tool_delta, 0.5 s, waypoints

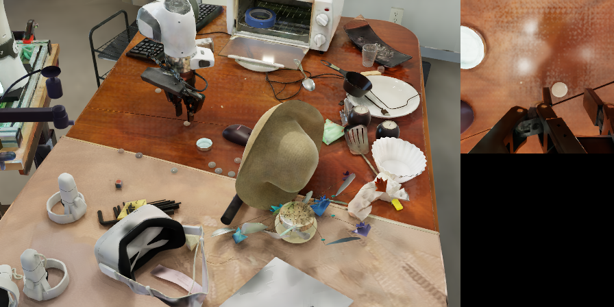R -132 975 1321, 1 100 0, -81 1 59, 41. Camera 1009, 0 65 76, 100 0 0

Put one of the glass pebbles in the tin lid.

R501495514501500500501
